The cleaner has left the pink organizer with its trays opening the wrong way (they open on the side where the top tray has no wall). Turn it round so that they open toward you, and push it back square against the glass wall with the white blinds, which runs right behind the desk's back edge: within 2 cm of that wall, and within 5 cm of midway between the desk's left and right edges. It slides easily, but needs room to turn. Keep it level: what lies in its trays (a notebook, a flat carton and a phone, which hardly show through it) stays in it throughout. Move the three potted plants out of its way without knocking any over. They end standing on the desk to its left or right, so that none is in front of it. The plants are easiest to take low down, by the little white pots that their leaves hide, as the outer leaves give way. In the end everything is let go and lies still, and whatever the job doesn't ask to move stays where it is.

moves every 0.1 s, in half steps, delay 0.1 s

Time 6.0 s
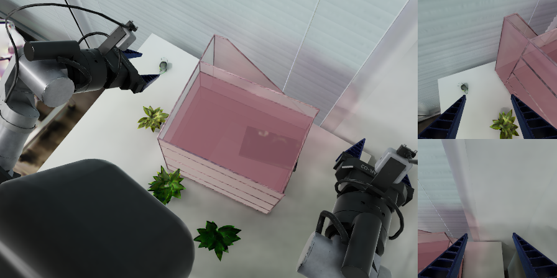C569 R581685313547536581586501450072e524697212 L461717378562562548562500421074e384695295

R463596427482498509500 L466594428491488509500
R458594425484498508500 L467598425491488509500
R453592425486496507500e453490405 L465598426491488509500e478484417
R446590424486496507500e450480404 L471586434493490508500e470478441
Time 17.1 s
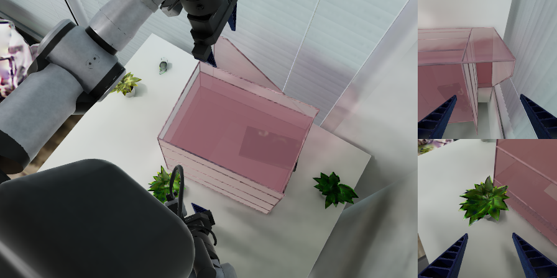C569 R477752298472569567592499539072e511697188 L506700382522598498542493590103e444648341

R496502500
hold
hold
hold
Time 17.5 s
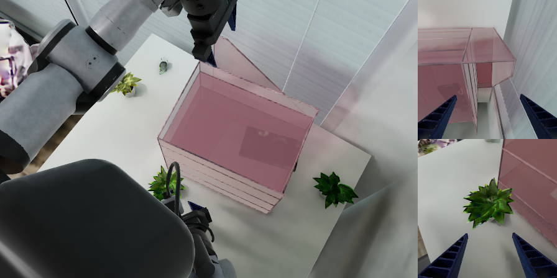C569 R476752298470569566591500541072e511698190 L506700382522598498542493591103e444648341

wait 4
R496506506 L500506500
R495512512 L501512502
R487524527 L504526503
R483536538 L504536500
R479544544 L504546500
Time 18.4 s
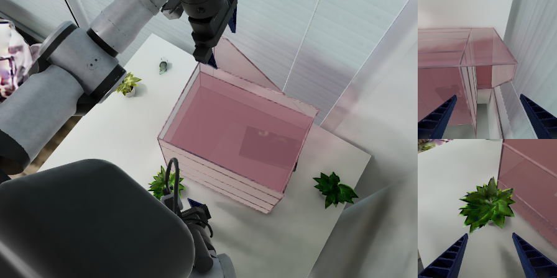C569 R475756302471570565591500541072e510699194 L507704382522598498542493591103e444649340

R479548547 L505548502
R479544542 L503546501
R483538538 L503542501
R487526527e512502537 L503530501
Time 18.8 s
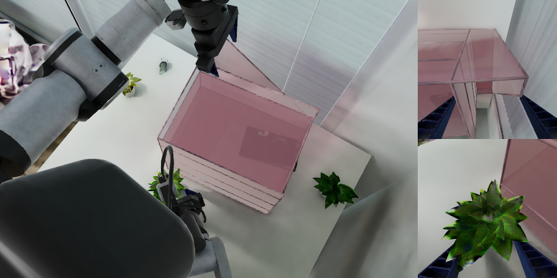C569 R471765311471570566591500541072e507701203 L508713382522598498542493591103e445652339

R490516516e518500527 L502518499
R495508507501498497460 L501508502500502500460
R496502502502500499460 L501504502500502500460
R494498501501500502460 L500500500500500500460
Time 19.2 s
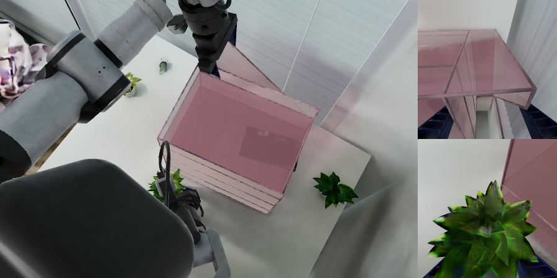C569 R471768314471570566591499541048e508701208 L508717382522598497542493590090e446652339

R496500500501500502461 L500500500500500500460e492498506
R497500499500500500468 L500500500500500500460
R497500499500500500468
R497500499500500500468
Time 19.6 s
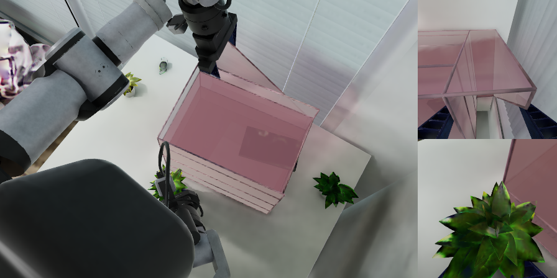C569 R470768314471569566591499541032e508701208 L508717382521598497542493590090e446652339

hold
hold
hold
hold
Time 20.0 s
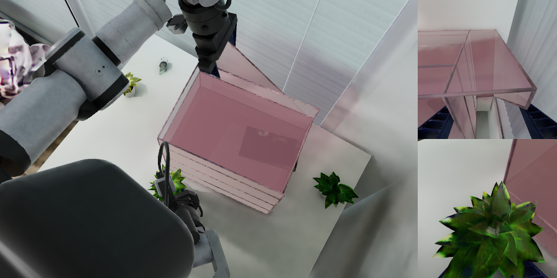C569 R470768314471569566591499541032e508701208 L508717382521598497542493590090e445652339

hold
R502488495
R504478489
R529462474500506500490
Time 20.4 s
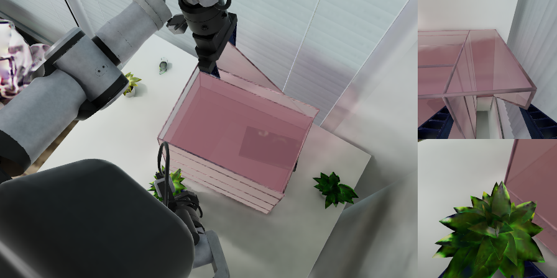C569 R470767313471570566591500541032e508701206 L508717382521598497542493590090e445652339

R552450461500514500490e526488445
R584466449502526499490e517482422
R598484442503534501490
R610498434500538500490
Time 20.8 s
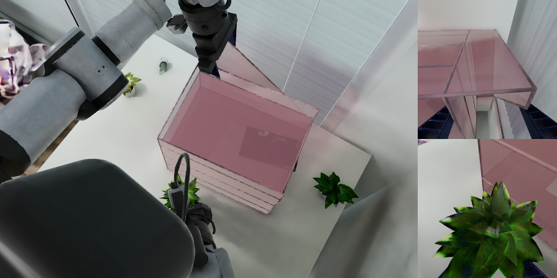C569 R482760304480570569596500528032e511698194 L508717382521598497542493590090e445652339

R609496436502536499490
R609496436502536499490
R611496436499538498490
R611494436499538498490
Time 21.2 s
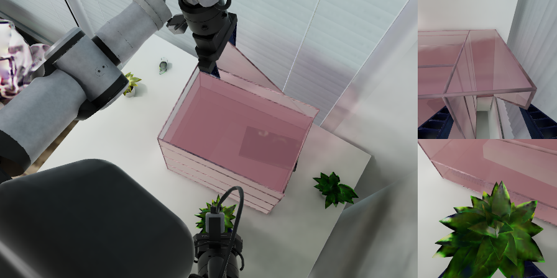C569 R505761290499570572600500501032e508692178 L508717382521598497542493590090e445652339

R612494437502536499490
R614496436502536499490
R612496437501536497490
R617496457501536497490
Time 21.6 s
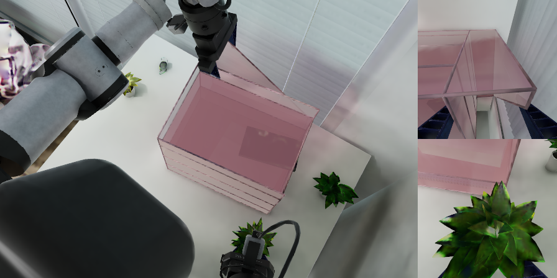C569 R527760276518570569597500474032e505687169 L508717382521598497542493590090e445652339

R626496475499536498490
R622498520499528498490
R614498557501520497490
R592502581504512498490
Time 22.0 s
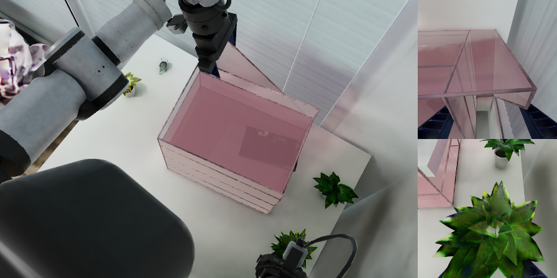C569 R551761275533570563588500453032e507689173 L508717382521598497542493590090e445652339

R573514584502508499490
R541528555
R519536524
R506532504
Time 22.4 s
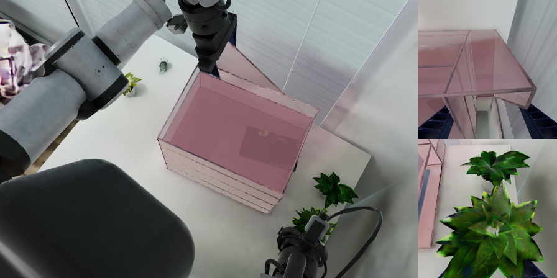C569 R563765288537569562586500449032e514695187 L508717382521598497542493590090e445652339

R504516503
R504504503
hold
hold
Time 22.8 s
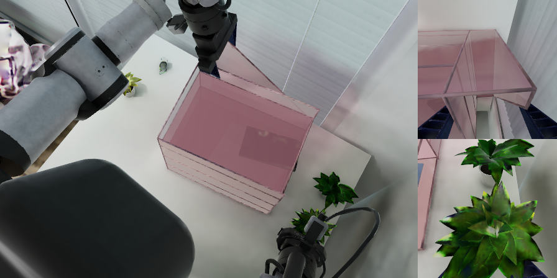C569 R563768288537569562586500449032e514696188 L508717382521598497542493590090e445652339

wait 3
R501500502500500500526 L499494498
R501500502500500500526 L498490496
R500500500500500500521 L495484489
L493476481500504500490
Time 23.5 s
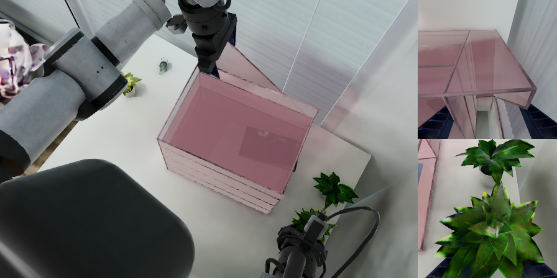C569 R563768288537569562586500449055e514696188 L507716381521598497542493591090e444653339

R493492490 L491482469502520504490
R485484479500502500500 L487490457502534508490
R475468454501504497500 L492500462504538513490
R465454439504508498500 L497504472506538517490
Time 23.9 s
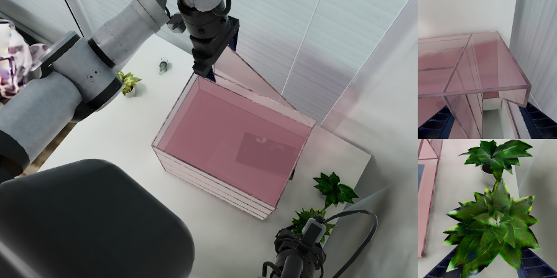C569 R561766285538569562586499448057e511695185 L506713376517598497556493583089e443654340

R458448434504508498500 L512496483510536515490e532464493
R458448434504508498500 L514494488512534514490e534464492
R469462451503506501500 L513494494516534514490
R481474467 L517494494518534513490
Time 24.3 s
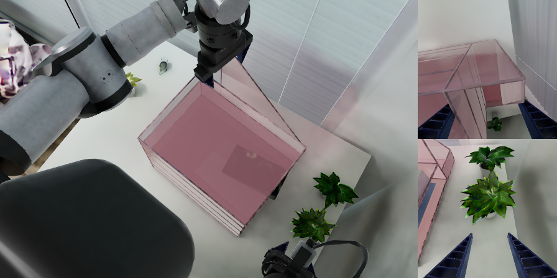C569 R553756272542567561583500444057e500690173 L508714372506600501576495565090e449650337

R494486483 L521494492518536513490
R499496494 L521494494520534513490
L524492495521534510490
L528492493520536508490
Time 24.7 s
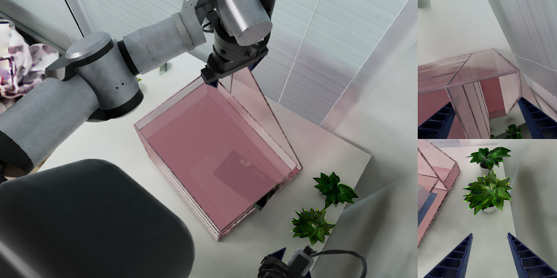C569 R551754270542567561583500444057e497688169 L513714369499599513590495543092e455648334

L533492495521534507490
L536492496521534507490
L538490495522536504490
L538490495522536504490e505494497
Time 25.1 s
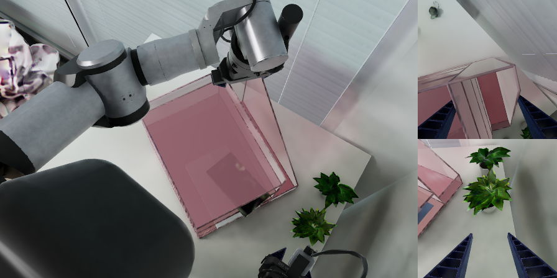C569 R551754269542567561583500444057e497688169 L519714368499596527598495519093e459649330

L538492495523536502490e503494501
L537490497525534501490
L537492497524534499490
L538492496524534499490
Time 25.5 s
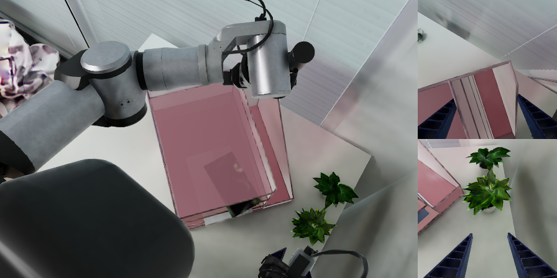C569 R551754269542567561582500443057e497688169 L527713366507591541600495494094e459649330

L539492494523534497490
L539492494522534496490
L547494495521534492460
L548494498520534490460
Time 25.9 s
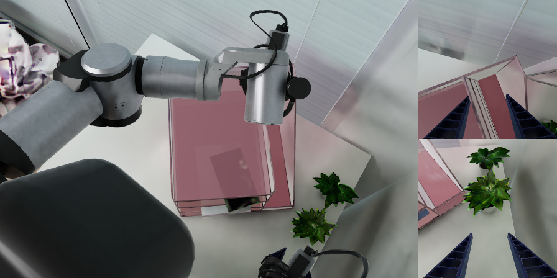C569 R551754269542567561582500443057e497688169 L535712365520583553595496469052e457652331

L547494508518530491460
L547494514518528491471
L538494514512520492488
L522494518509512496487
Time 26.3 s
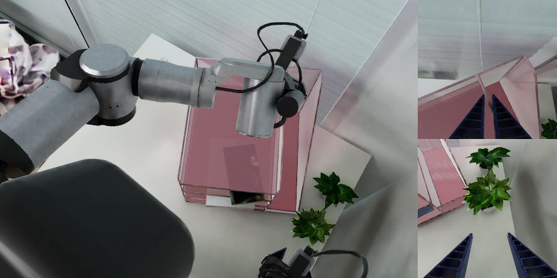C569 R551754269542567561582500443057e497688169 L545712366537574556586496449015e455653332

L510494515505504497487
L504496512
L502494508
L501494506
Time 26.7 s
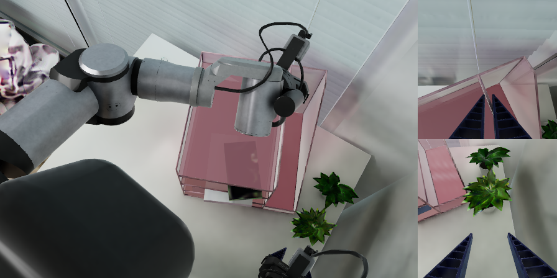C569 R551754269542567561582500443057e497688169 L546711367540573556584496446014e455653332

L501494506
L501494506
L501494506
L501494506
L501494506
L501494506
L500494504
L500494504
L500494504
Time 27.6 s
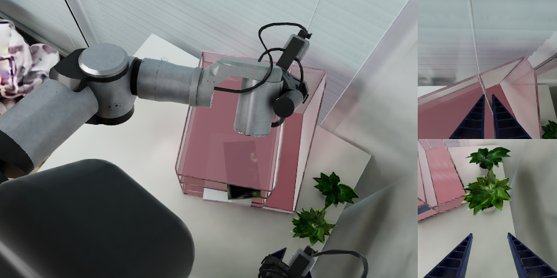C569 R551754269542567561582500443057e497688169 L546711367540572556584496446014e455653332

L500496504
L500496504502500499532
L500496504502500499532
L499506494496500502524
L497510490496500502506
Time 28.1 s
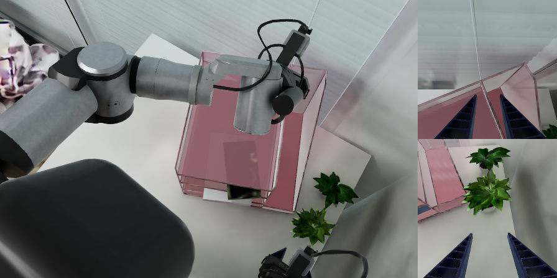C569 R551754269542567561582500443057e497688169 L547710369541571558584496446041e454653333

L499506494
L498506496
L499504498
L498492492
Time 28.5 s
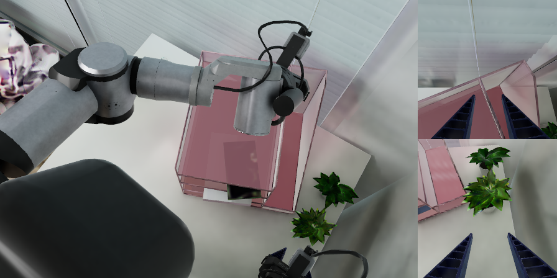C569 R551754269542567561582500443057e497688169 L547710368540572557584496446044e454653333

L497480486
L496454475
L494436465
L460446460495494503500
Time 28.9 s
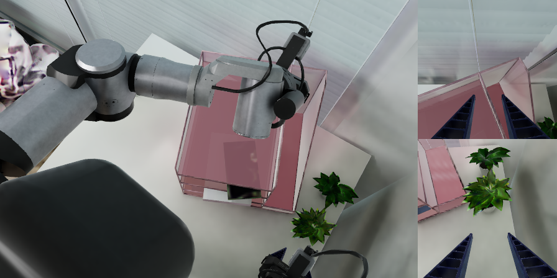C569 R551754269542567561582500443057e497688169 L545705364539572557584496446044e453651334

L421468459489486505500
L395488465486482507500
L390498463484482508500
L385500468484480508500
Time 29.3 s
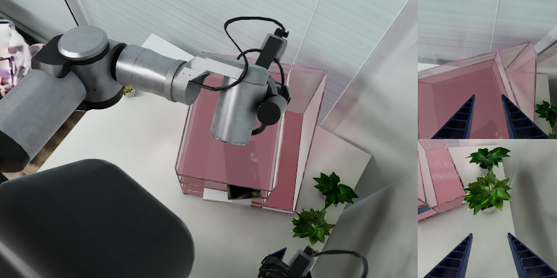C569 R551754269542567561582500443057e497688169 L528699356529579554590496457044e447649339

L387500467483480506500
L385502468484480508500
L385502468484482508500e437464531
L400498474487484506500e441452530
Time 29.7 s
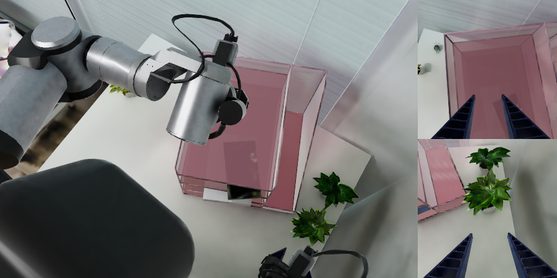C569 R551754269542567561582500443057e497688169 L503700348516587547596498472044e436650344

L414496480492486506500
L442500482493492504500
L462500490495494503500
L482500496e487474506
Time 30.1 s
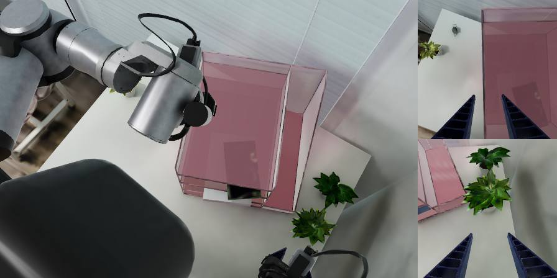C569 R551754269542567561582500443057e497688169 L487700344508590542598500481044e427643348

L496498500e496476504
hold
hold
hold
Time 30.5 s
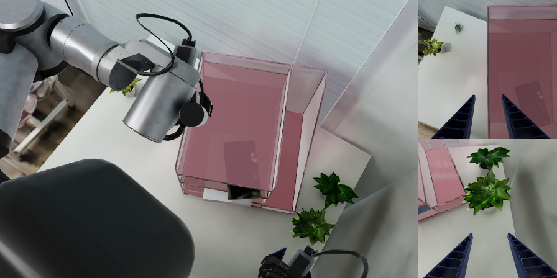C569 R551754269542567561582500443057e497688169 L486700344507591542598500482044e425641348

L500508500500500500488
L500516500500500500488
L500536500500500500493
L499550498e495492503
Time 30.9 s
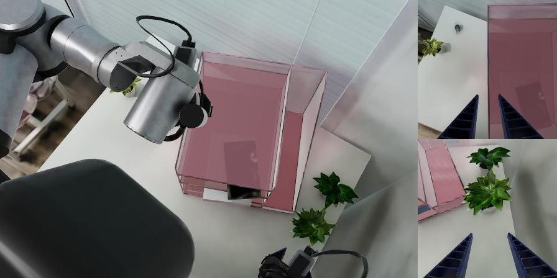C569 R551754269542567561582500443057e497688169 L486702344508590542598500482034e425641348

L496558497e496488502
L496552504
L496540502
L496528497
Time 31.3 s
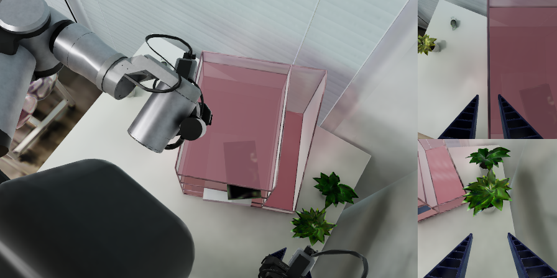C569 R551754269542567561582500443057e497688169 L485713344508590542598500482033e425641348

L502512499500500500468e503486501
L501506497500500500468e503482501
L500498504502500499483
hold
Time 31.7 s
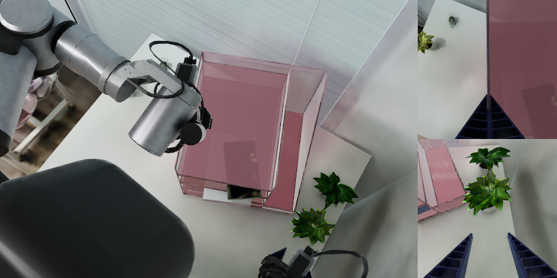C569 R551754269542567561582500443057e497688169 L486716344508591542598500482003e425641348

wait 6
L499494503
L498488505500502500498
L494484519500508500498
L494484532500514500498e465466506
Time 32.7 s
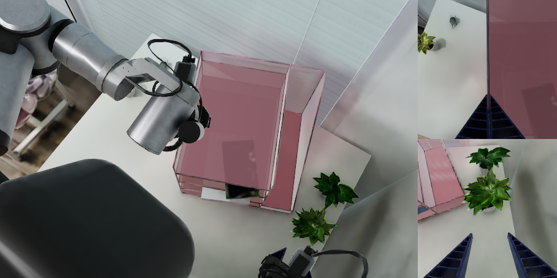C569 R551754269542567561582500443057e498688169 L484715345508591541598500480003e423640349

L493488544499516498498e456468506
L493490553501518497498
L496492554501518497498
L498492555501518497498
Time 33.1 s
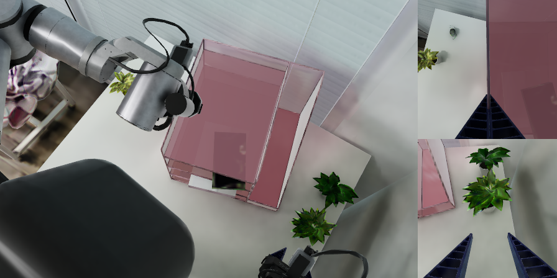C569 R551754269542567561582500443057e498688169 L481714354512591540595501468003e414635350

L501492555500518496498
L502492557500518496498
L506490557501518497498
L509490558501518497498
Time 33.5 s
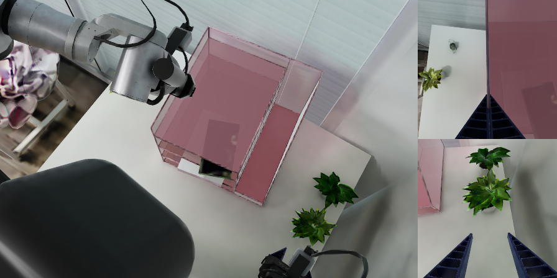C569 R551754269542567561582500443057e498688169 L479714366518591537589501455003e406632350

L510492551500514496498
L509492540502510495498
L507496528503508496498
L507498519
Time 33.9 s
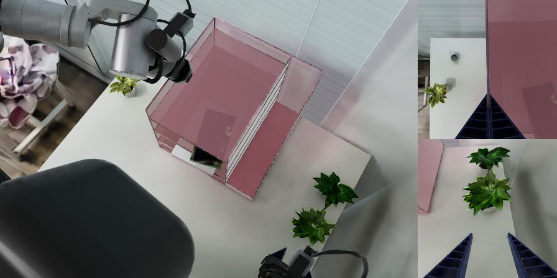C569 R551754269542567561582500443057e498688169 L479715374522591535585500447004e403632349

L506498513
L504500509
L504500507
L503500505
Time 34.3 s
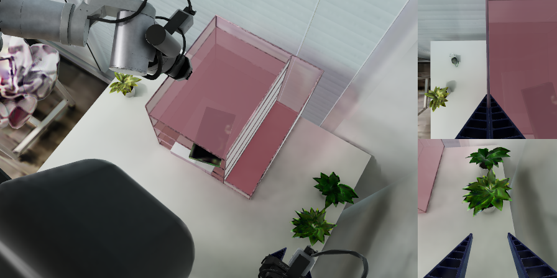C569 R551754269542567561582500443057e498688169 L479715376523591535584500446003e402632349

L503500505
L503500505
L503500505
L503500505
L502500504
L502500504
L503500505
L502500504
L502500504
L502500504
L502500504
L502500504500500500534
L502500504500500500534
L506500499499502498524
L505500497499502498506
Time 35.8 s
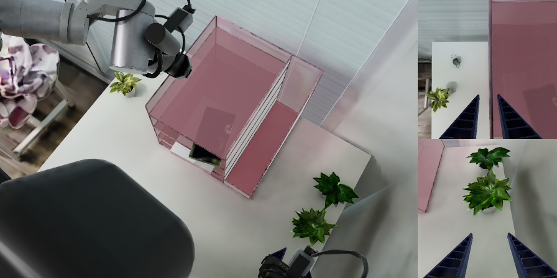C569 R551754269542567561582500443057e498688169 L479715377523591536584500446033e402632349

L504498498
L504498498
hold
L500486496
L498472492
L493440490
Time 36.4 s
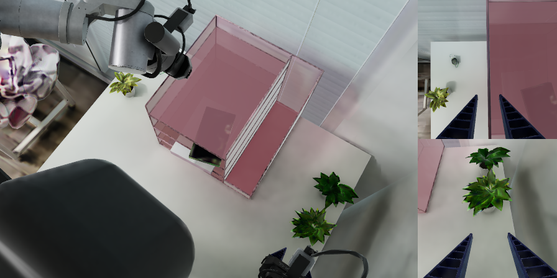C569 R551754269542567561582500443057e498688169 L479713376523591535584500446036e401631349

L489416483
L462418490507500496500
L431436496513500494500
L422462501512500492500
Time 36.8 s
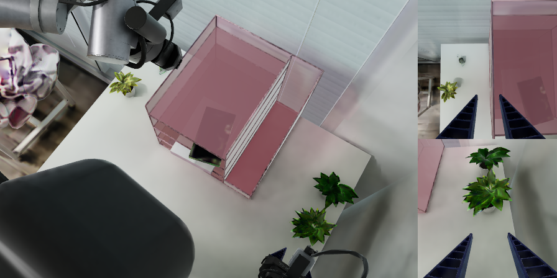C569 R551754269542567561582500443057e498688169 L473698374524589538584500446036e394623346

L431478501512502492500
L448490499507500496500
L467494496504500498500
L486498498
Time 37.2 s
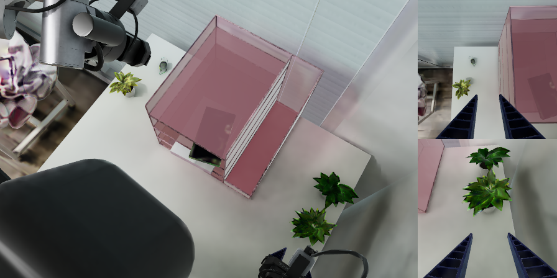C569 R551754269542567561582500443057e498688169 L460693375529585544584500446036e379616339

L496502500
hold
hold
hold
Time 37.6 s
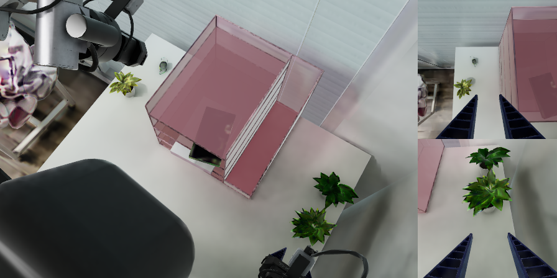C569 R551754269542567561582500443057e498688169 L459693375529585545584500446036e378615337

hold
hold
hold
hold
